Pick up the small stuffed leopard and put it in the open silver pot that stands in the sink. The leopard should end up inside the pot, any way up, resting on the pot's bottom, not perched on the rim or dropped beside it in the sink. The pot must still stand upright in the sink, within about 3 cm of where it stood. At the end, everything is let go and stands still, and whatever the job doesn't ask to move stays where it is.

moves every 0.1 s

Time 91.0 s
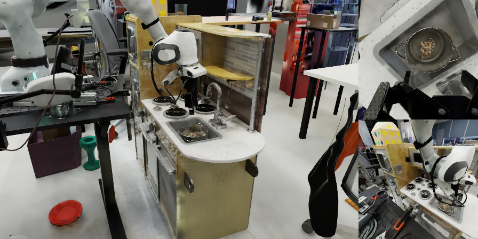C524 R520613539513599502523495597085e426471538

done
